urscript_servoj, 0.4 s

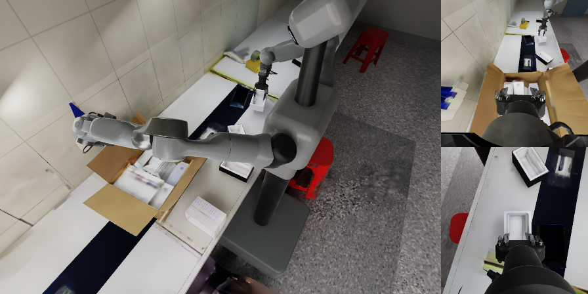R joints 66 10 -130 84 11 18 -60, 357 -511 91, -5 15 -99, 96 27 -1, 59. L joints 119 50 -54 -53 -78 -12 76, 585 331 343, 6 -58 -81, -99 -11 1, 82. Camera -89 692 1163, 33 -51 -79, -84 -54 0
servoj([1.1465, 0.1816, -2.2704, 1.4583, 0.1865, 0.3171, -1.0547]) # right
rq_move(86) # right
servoj([2.0779, 0.8716, -0.9447, -0.9226, -1.3671, -0.2051, 1.3335]) # left
rq_move(20) # left

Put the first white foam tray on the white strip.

servoj([1.1525, 0.0662, -2.2635, 1.5242, 0.0897, 0.2935, -1.0506]) # right
rq_move(41) # right
rq_move(17) # left
